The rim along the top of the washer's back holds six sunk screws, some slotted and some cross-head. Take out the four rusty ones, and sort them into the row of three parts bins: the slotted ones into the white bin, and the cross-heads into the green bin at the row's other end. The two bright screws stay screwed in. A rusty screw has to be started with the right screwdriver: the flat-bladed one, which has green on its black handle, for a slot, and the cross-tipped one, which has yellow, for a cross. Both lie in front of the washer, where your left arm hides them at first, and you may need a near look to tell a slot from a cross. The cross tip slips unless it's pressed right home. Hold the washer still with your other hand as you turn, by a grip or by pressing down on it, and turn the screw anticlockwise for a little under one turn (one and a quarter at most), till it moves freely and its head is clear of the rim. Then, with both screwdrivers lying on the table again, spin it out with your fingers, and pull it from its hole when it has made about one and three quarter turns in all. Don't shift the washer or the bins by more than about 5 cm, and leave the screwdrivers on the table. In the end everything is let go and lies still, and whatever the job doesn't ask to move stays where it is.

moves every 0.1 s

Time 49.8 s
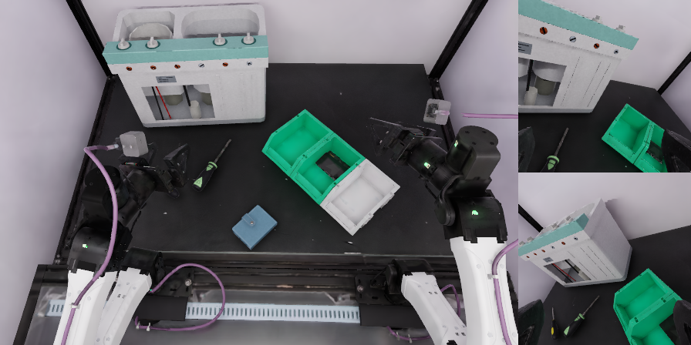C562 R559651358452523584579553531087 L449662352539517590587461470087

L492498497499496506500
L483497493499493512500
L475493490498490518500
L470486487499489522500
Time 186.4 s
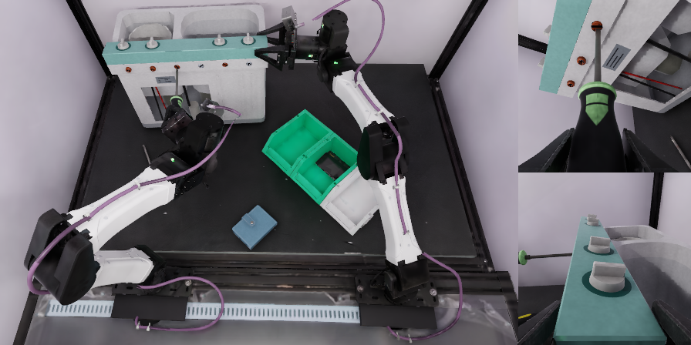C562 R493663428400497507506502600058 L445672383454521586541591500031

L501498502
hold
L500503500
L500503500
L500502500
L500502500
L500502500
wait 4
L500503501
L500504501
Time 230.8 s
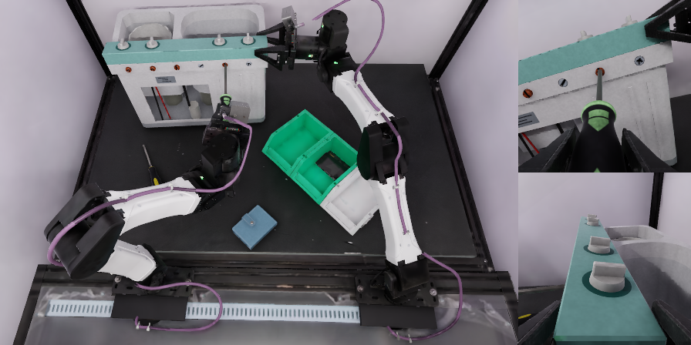C562 R493663428400497507507501600057 L476672386494503600592540505031

L498506497493497580490
L499505498494497579490
L499502498495497578490
L500501497497498557490
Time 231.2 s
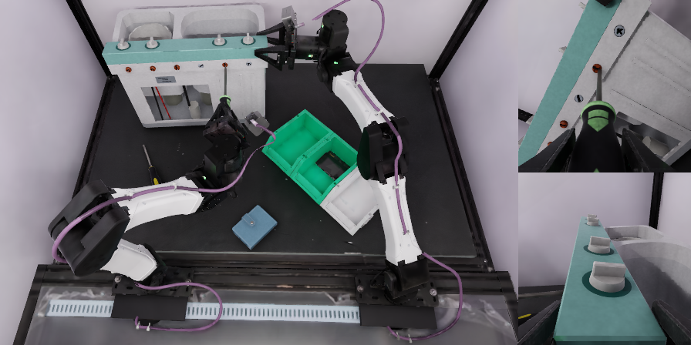C562 R493663428400497507507501600057 L476673387491503600542591501031

L500500497498498536490
L499499496499499518490
L499501496499499509490
L499501496500499504490
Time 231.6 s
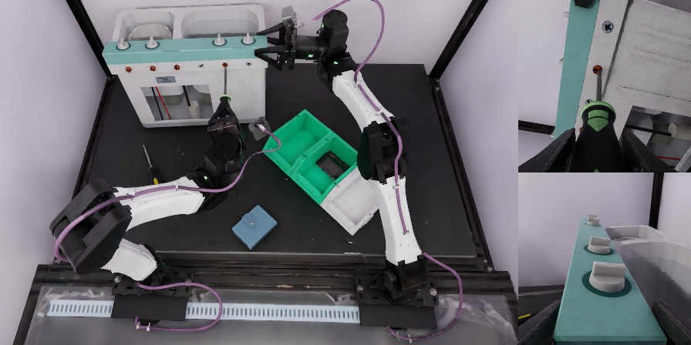C562 R493663428400497507507501600057 L476673387490502599521598500031

L500501496
L499501496
L499502497
L498503498
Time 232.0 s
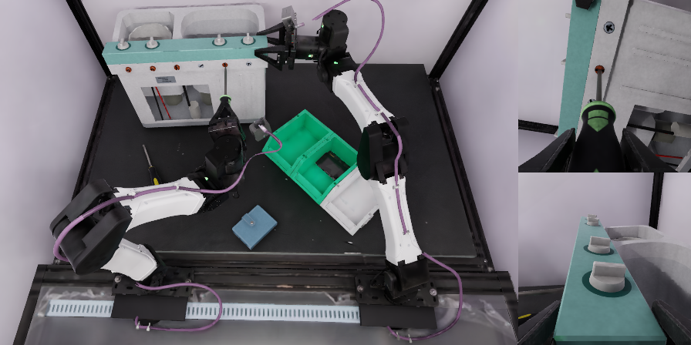C562 R493663428400497507507501600057 L476672386489501599520598501031

L498503499
L499504499
L499504499
L499504499
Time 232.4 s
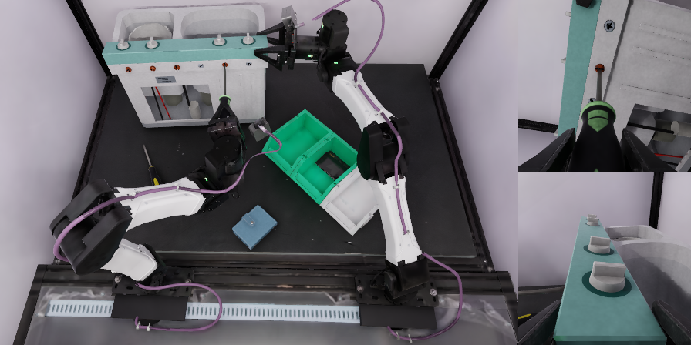C562 R493663428400497507507501600057 L476672386489501599520598501031

L500503499
hold
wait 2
L501498502500500504490
L502496503500499508490
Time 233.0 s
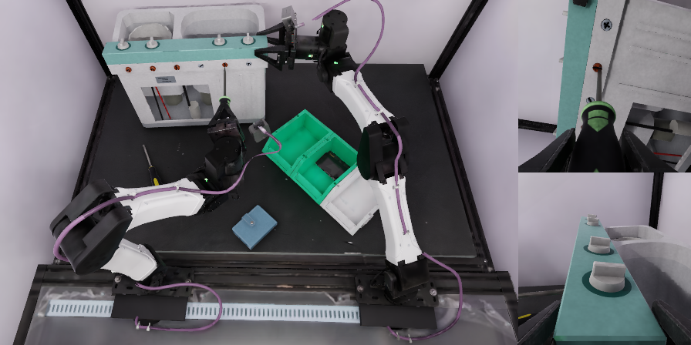C562 R493663428400497507507501600057 L475673386489501599518598501031

L502496503500499508490
L502496503500499506490
L502496503500500504490
L502496503
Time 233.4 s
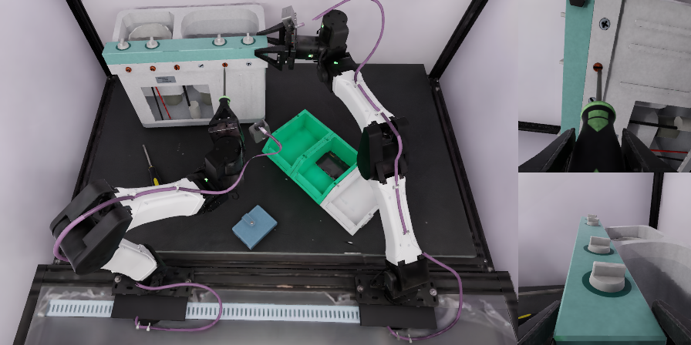C562 R493663428400497507507501600057 L475673386489501599514599500031

L502496503
L502496503
L502496503
L502496503
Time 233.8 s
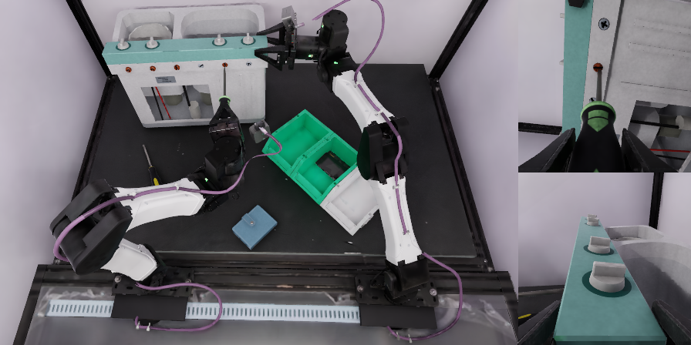C562 R493663428400497507507501600057 L475673386489501599512599500031

L502497503
L501498502
hold
hold
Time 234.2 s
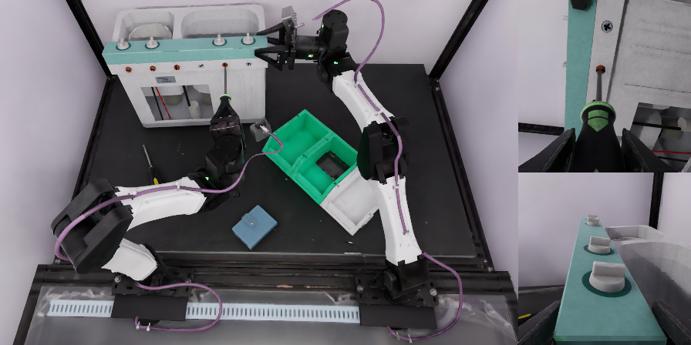C562 R493663428400497507507501600057 L476672386489501599512599501031

hold
L501501502
L501501503500499500490
L501500506
L501500508500498500490
L499499506
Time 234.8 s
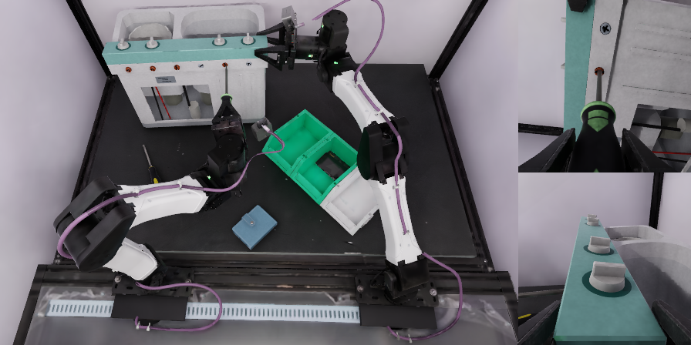C562 R493663428400497507507501600057 L477672387488501599512599500031

L499499506
L498500506
L498499506
L498499506
L498499506
L498499506
L498500506
L498500506
L498499506
L498499506
L498500506
L498499506
L498499506
L498499503
L498499500500501499490
L498499498
L498499498
L498499498
L498499498
L498500498
L498500498
L498500499
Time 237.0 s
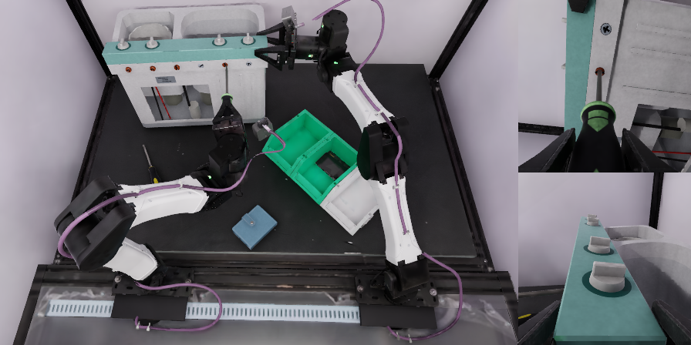C562 R493663428400497507507501600057 L477672387488501599512599501031

L498501499
L498502499
L498504500
L498504500
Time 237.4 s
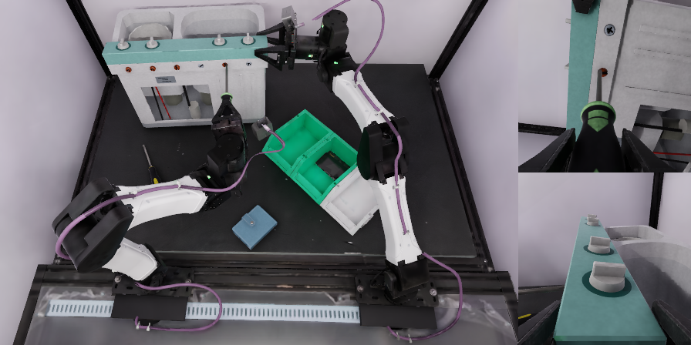C562 R493663428400497507507501600057 L477671386488501599513599501031

L499504500
L499504500
L500502500
hold
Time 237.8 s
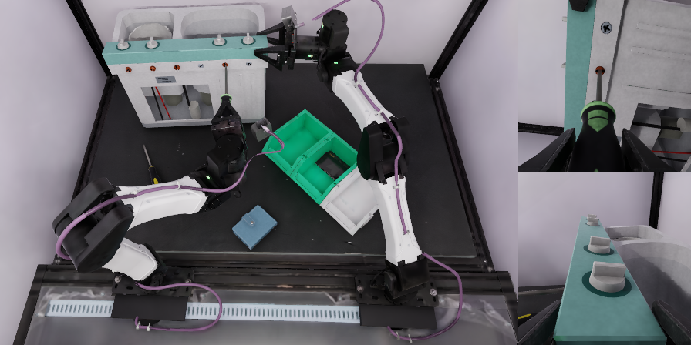C562 R493663428400497507507501600057 L476672386488501599512599500031

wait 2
L498500501
L497500502
L497500502
L498500501
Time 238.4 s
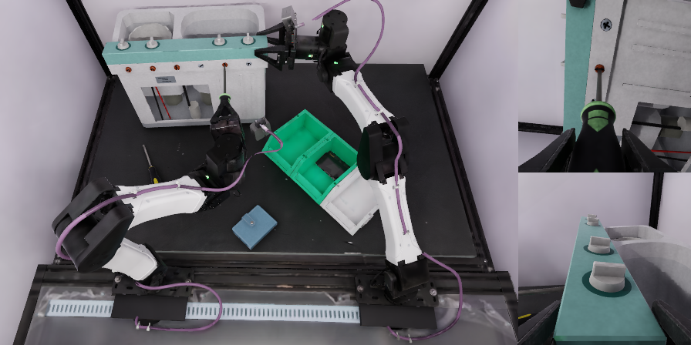C562 R493663428400497507507501600057 L476672387488501599512599500031

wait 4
L501499503500499500490
L502499506
L502498506
L502498505
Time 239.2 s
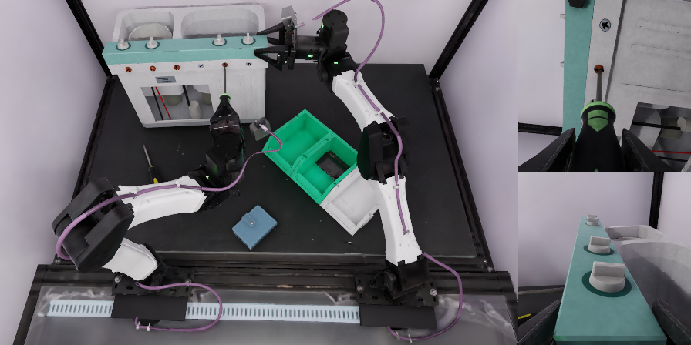C562 R493663428400497507507501600057 L476673387488501599512599500031

L502498505
L502498505
L502498505
L502498505
L502498504
L502497503
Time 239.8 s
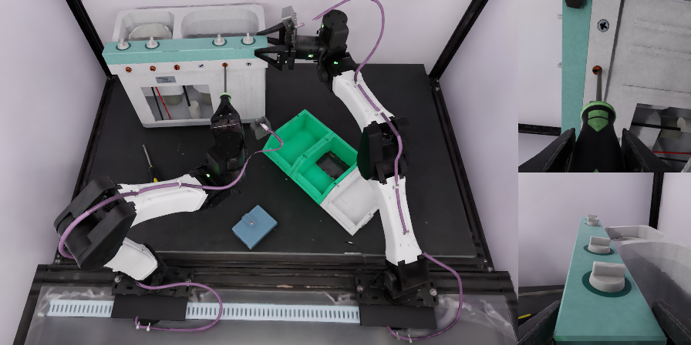C562 R493663428400497507507501600057 L476673388488502599512599500031

L501497501
L501497502
L501497501
L501497501
L501497501
L500497501
L500497501
L500497501
L500497501
L500497501
L499498502501501496490
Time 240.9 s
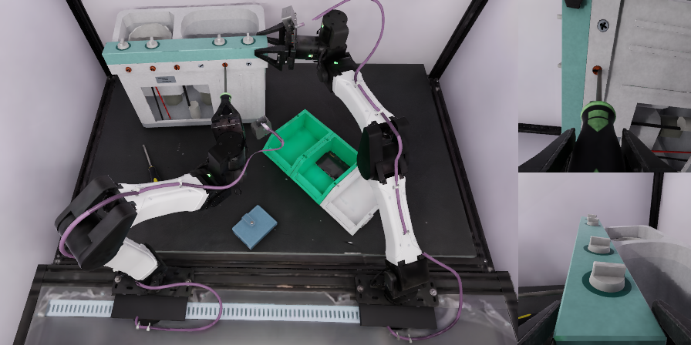C562 R493663428400497507507501600057 L476673388487502599512599500031

L497498502501502492490
L497498502503503470490
L497498502504503450490
L498498502505503434490
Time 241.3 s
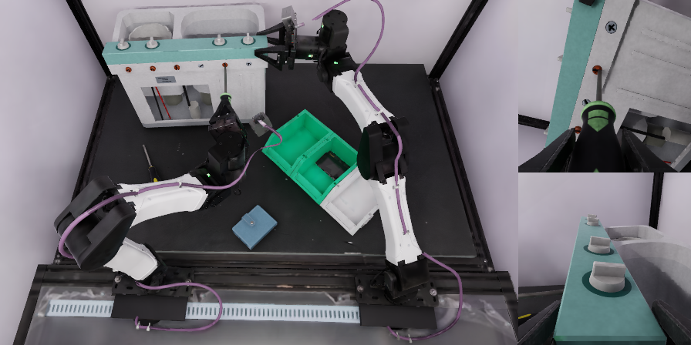C562 R493663428400497507507501600057 L476673388488503599535594502031

L498498501505503424490
L498498501506503417490
L498498501506503413490
L498498501506503411490
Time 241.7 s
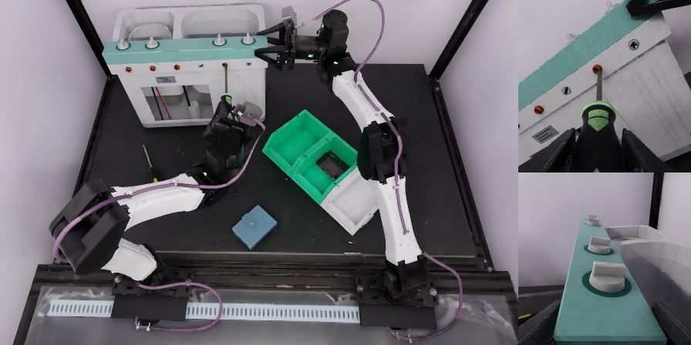C562 R493663428400497507507501600057 L476673388492505600585553504031

L497498501506502409490
L497499501506502407490
L497499501506502405490
L496500501506502404490
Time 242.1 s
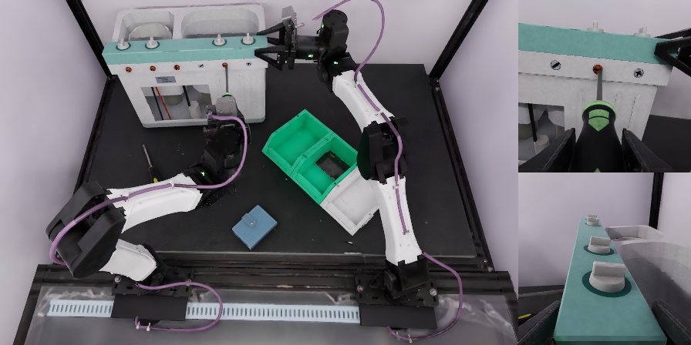C562 R493663428400497507507501600057 L477672388495505600598481506031

L496500501507502403490
L495501501507503406490
L495502501507503409490
L494503501506503413490
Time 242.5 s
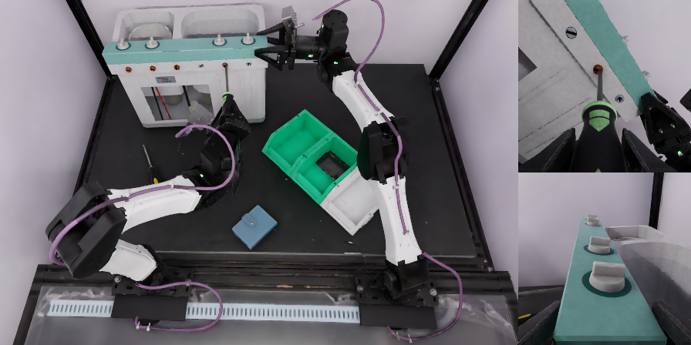C562 R493663428400497507507501600057 L477672388497501600550413502031

L495503501506503415490
L495504501506503416490
L496504501506503417490
L496504502504502439490
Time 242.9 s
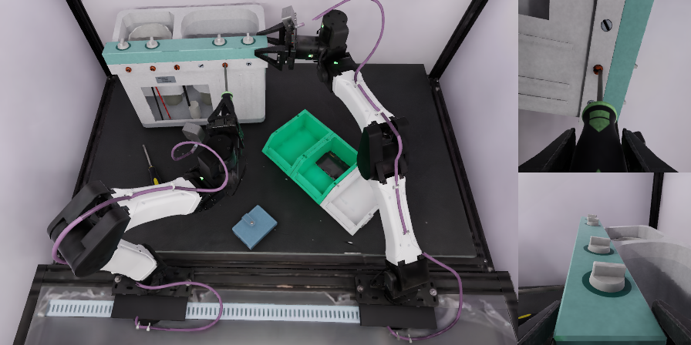C562 R493663428400497507507501600057 L476672387497497600475403497031

L497504502503502461490
L497505502502502480490
L498505502501502489490
L498505502501502495490
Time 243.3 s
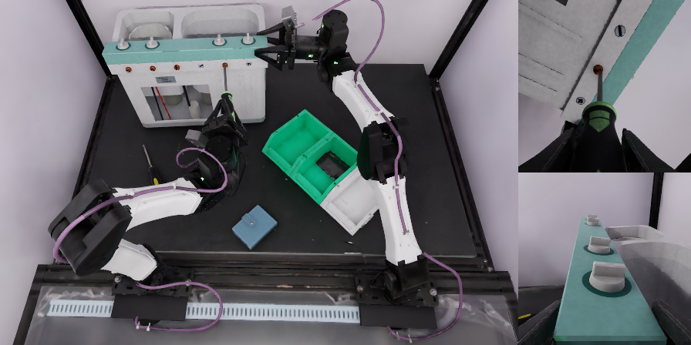C562 R493663428400497507507501600057 L476671387496497600453412495031

L498505502501502497490
L498505502
L498505502
L498505502
